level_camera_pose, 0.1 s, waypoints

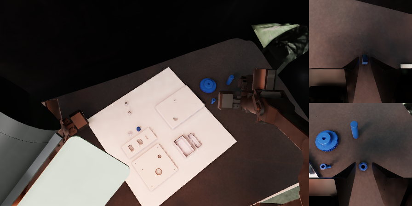R 302 729 347, 2 85 52, 100 0 -5, 32. L -324 750 236, -28 88 38, 80 0 60, 21. Camera 778, 0 91 42, 100 1 0
R575682337502585552600500495032 L419687309472588538580500560021

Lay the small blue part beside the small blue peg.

L419686309472588538580499560022
